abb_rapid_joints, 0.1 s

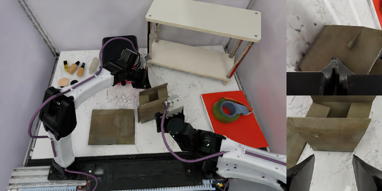R joints 66 48 33 -13 40 20, 198 -104 187, 86 36 -36, 38 -93 -2, 62. L joints -36 113 93 -28 25 -25, 356 -52 151, 24 -69 -69, -42 -71 57, 0. Camera -101 -35 858, 51 2 -86, 0 -100 -2
T_ROB_R: MoveAbsJ [65.6,47.9,32.6,-13.3,40.2,19.9], vmax, fine, tool0;
T_ROB_R: g_MoveTo 61.7;
T_ROB_L: MoveAbsJ [-35.6,113.4,92.8,-28.5,24.7,-24.9], vmax, fine, tool0;
T_ROB_L: g_MoveTo 0.0;

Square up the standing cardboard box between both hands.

T_ROB_R: MoveAbsJ [65.5,48.4,33.6,-16.7,40.7,20.8], vmax, fine, tool0;
T_ROB_L: MoveAbsJ [-35.5,113.6,89.2,-24.3,24.6,-25.0], vmax, fine, tool0;
